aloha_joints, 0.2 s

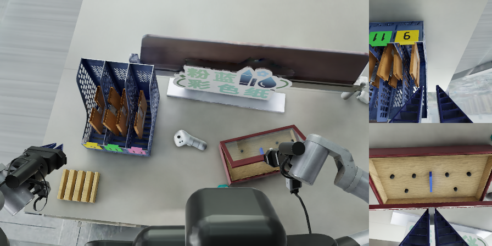R joints -32 -78 34 -132 -61 75 139, 330 -255 163, 21 4 -98, -21 98 0, 8. L joints 2 135 -44 -119 69 -13 -135, 352 454 242, 55 -8 -83, 14 99 0, 21. Camera 71 49 1255, 33 0 -94, -2 -100 0
[0.030, 2.348, -0.766, -2.083, 1.203, -0.220, -2.353, 0.21, -0.559, -1.370, 0.600, -2.312, -1.065, 1.312, 2.418, 0.08]

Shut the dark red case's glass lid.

[0.030, 2.348, -0.766, -2.083, 1.203, -0.220, -2.353, 0.21, -0.383, -1.364, 0.606, -2.370, -0.891, 1.235, 2.449, 0.06]
